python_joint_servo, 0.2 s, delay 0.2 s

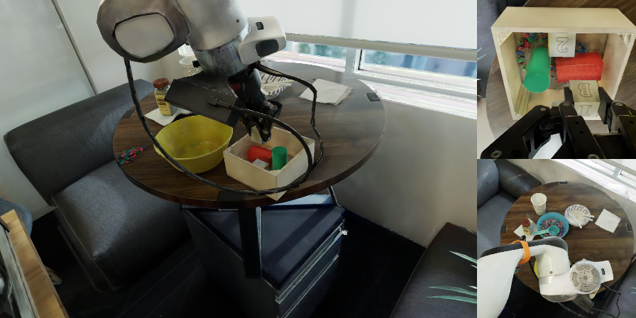R joints -14 9 -11 -127 23 152 -48, 564 -245 90, 32 2 -95, -6 100 0, 30. Camera 230 -574 386, 51 61 -61, 71 -70 -12
arm.servo_j([-0.238, 0.157, -0.198, -2.217, 0.405, 2.655, -0.835])
arm.gripper.move(0.030)

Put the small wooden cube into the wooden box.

arm.servo_j([-0.237, 0.170, -0.191, -2.236, 0.463, 2.691, -0.885])
arm.gripper.move(0.000)
